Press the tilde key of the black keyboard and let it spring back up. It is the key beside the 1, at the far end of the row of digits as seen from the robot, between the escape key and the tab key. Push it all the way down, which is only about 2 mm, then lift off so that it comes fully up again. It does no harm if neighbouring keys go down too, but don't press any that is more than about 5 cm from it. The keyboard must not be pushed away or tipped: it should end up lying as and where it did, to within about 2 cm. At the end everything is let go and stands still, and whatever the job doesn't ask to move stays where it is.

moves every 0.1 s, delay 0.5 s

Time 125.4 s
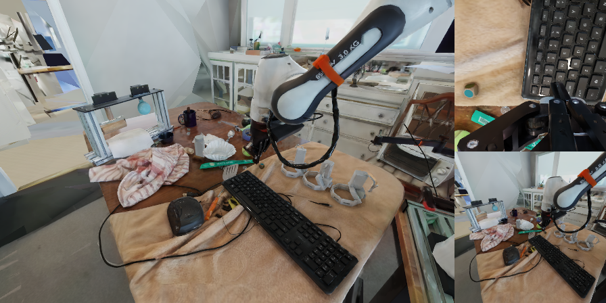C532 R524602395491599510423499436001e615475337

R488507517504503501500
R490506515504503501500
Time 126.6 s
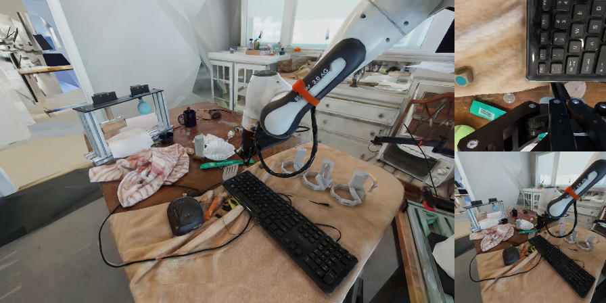C532 R518611405488598515418499443001e607482343

R497500503
R499501502
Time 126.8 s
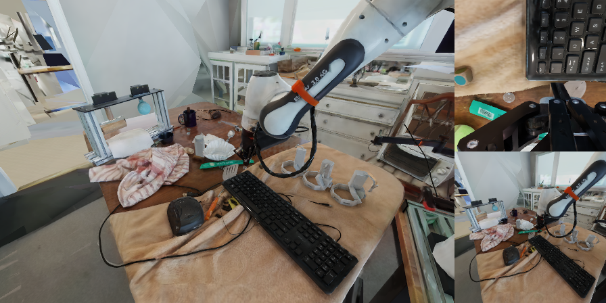C532 R517611405488598515418499443001e606482343

hold
hold
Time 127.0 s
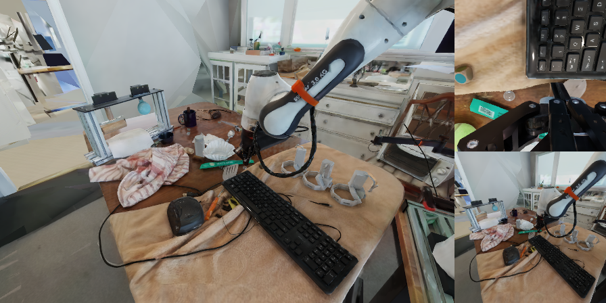C532 R517611406488598516418499443001e606483343

hold
hold
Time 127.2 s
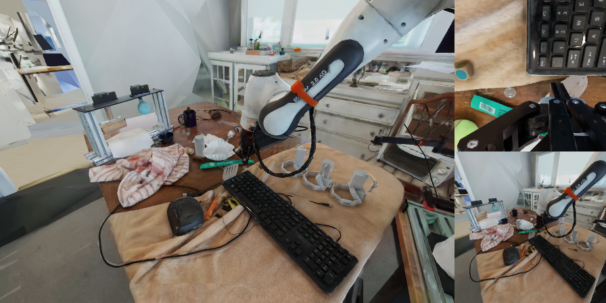C532 R516611406488598517418500443001e606483343

hold
R499509498
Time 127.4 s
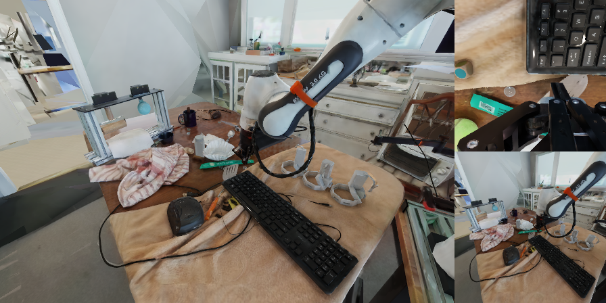C532 R516611407489598517418500443001e605483343

R497517497
R496523496
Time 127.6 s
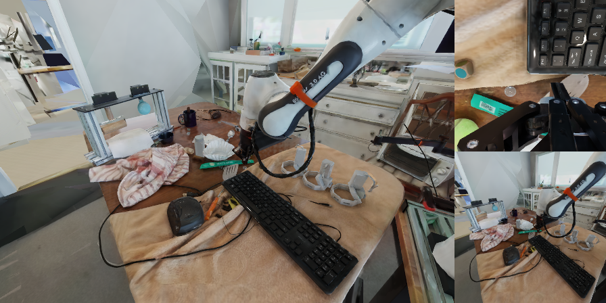C532 R516611407489598517418500443001e605483343

R496524496
R496521497
R496516499
R497510500
R498508501
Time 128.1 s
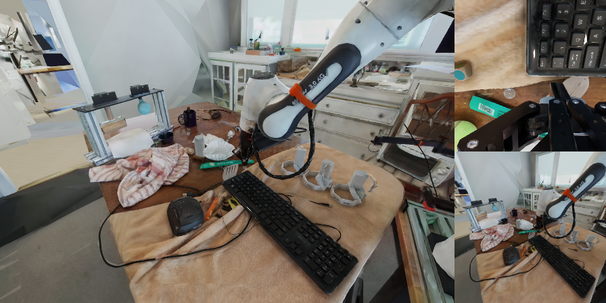C532 R516614406489598517418500443001e604484343

R498508501
R499509501
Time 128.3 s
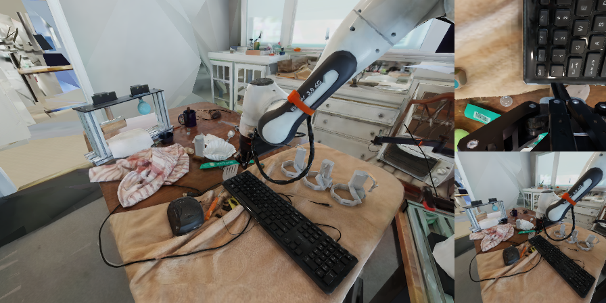C532 R516618405489598517418500443001e603486344

R499510501
R499508501
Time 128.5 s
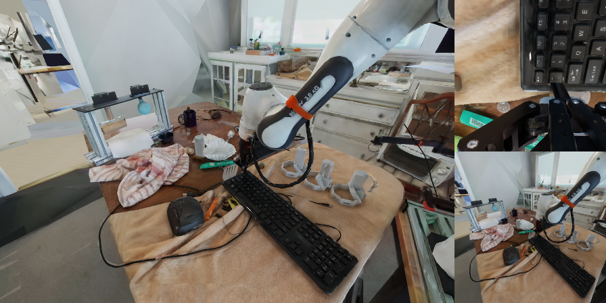C532 R515620405489598517418500443001e601487345

R499505501
R499503501
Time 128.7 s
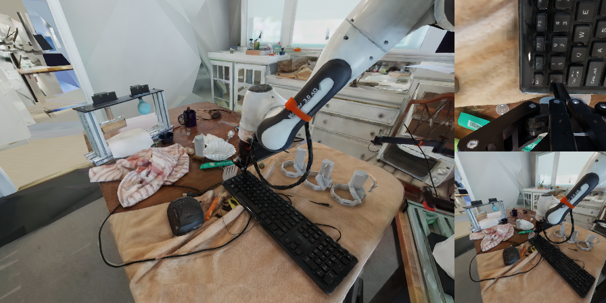C532 R515621405489598517418500443001e601488345

R499503500
R500503500
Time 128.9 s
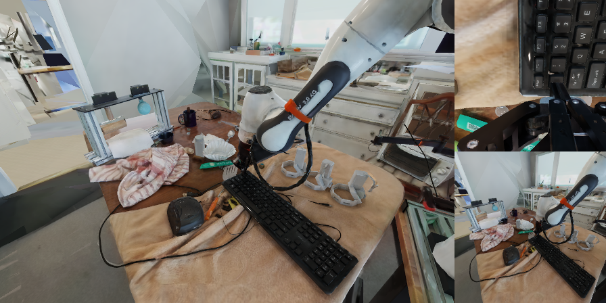C532 R515622405489598517418500443001e600488345

R500503500
R500502500
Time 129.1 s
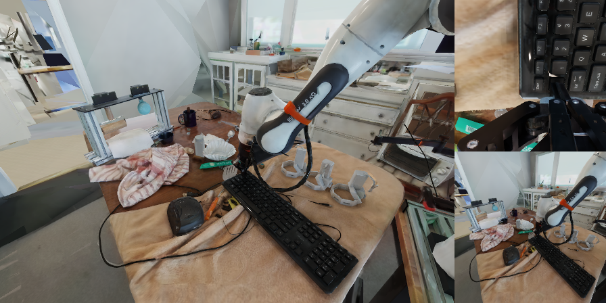C532 R515623405489598517418500443001e600489345

R500502500
R500502500
R500502500
R500502500
R500502500
R500502500
R500502500
R500489500
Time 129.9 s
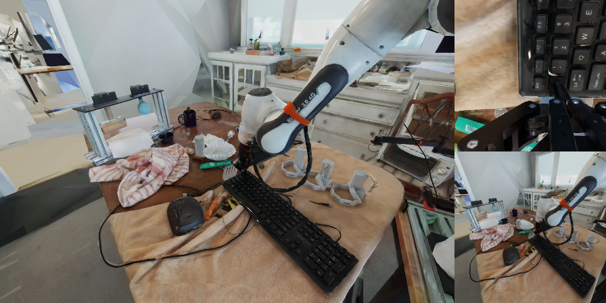C532 R515623405488598517418500443001e600489345

R500477500
R503457496500500500540
R507438491499500500540
R512427487499500499540
R517422483498500498540
R518441482498500498540
R519462482498500498540
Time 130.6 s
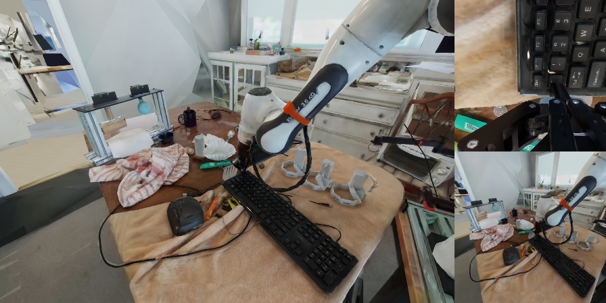C532 R514621406487598518418500443003e600488345

R518480484497500498540
R516489486497500498537
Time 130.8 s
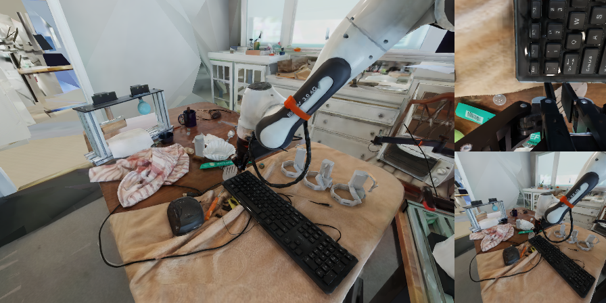C532 R513614406487597519418500443022e603485343

R514490488497500498528
R513489489498500499519
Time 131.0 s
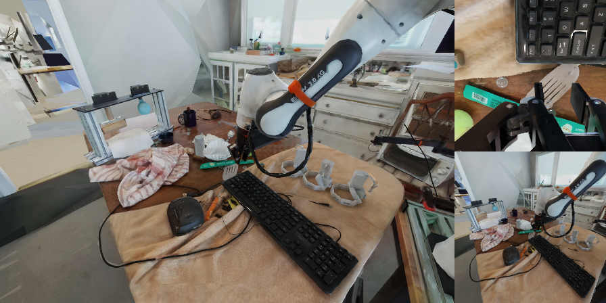C532 R513604406487597519417500444041e606482341

R510488490498500499509
R507489492
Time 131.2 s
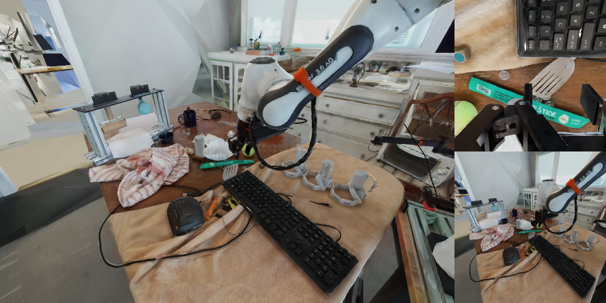C532 R514601405487597519418500443060e608480340

R504492494
R501497497
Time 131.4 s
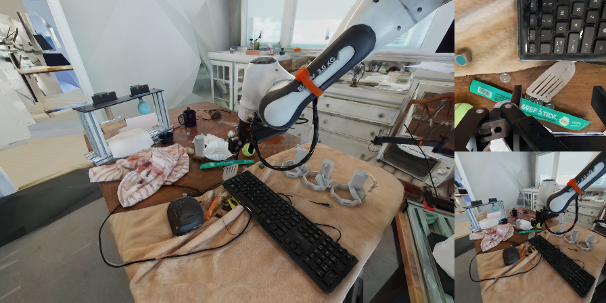C532 R515602404488597519417500444079e609479339

hold
R499503501
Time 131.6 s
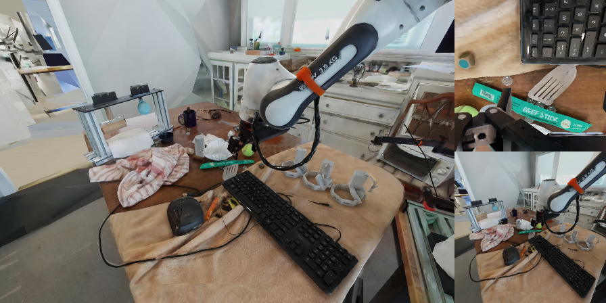C532 R516601403488598518417501444087e610478339

R498503502
R498502503
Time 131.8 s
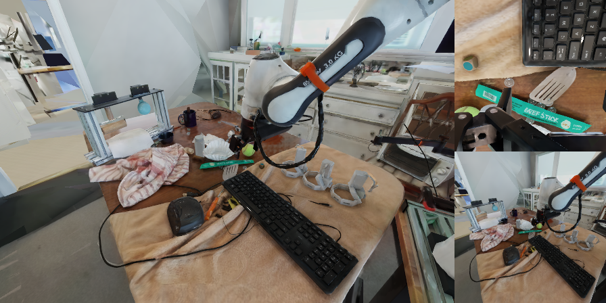C532 R517599402489598518417501444087e611477338

R497502503
R497502503
